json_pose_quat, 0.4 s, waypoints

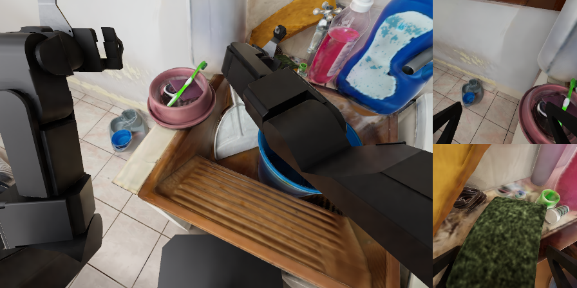R 758 -166 306, 52 -61 -60, -75 -66 1, 100. L 583 272 500, 88 0 -48, 0 -100 -1, 100. Base. Camera 216 24 742, 49 0 -87, 0 -100 0
{"right": {"position": [0.758, -0.166, 0.306], "rotation": [0.190, 0.816, -0.365, 0.406], "gripper": 0.100}, "left": {"position": [0.583, 0.272, 0.500], "rotation": [0.003, -0.859, 0.001, -0.512], "gripper": 0.100}, "base": [0.000, 0.000, 0.000]}

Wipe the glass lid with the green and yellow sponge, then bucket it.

{"right": {"position": [0.763, -0.166, 0.305], "rotation": [0.189, 0.812, -0.364, 0.416]}, "left": {"gripper": 0.099}, "base": [0.000, 0.000, -0.001]}
